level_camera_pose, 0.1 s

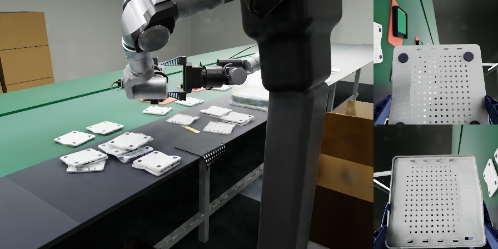R -90 278 1284, -98 -3 -20, -1 99 -12, 103. L -118 279 1290, -3 11 99, 0 -99 11, 101. Camera 454, 0 34 94, 100 0 0
R477569571402497480499599488103 L471570572497511599500401511101

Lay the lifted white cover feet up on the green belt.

R481570574402497480500599489103 L466570568497513599503401513090
